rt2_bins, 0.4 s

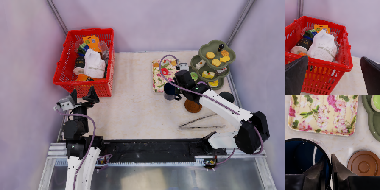R 320 -151 174, 76 7 -65, 10 -99 1, 9. L 206 323 345, 94 15 31, 7 -97 25, 86. Camera -170 27 954, 49 3 -87, 0 -100 -4

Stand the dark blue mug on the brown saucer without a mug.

0 95 54 114 130 130 118 255 128 128 128 128 128 128 0
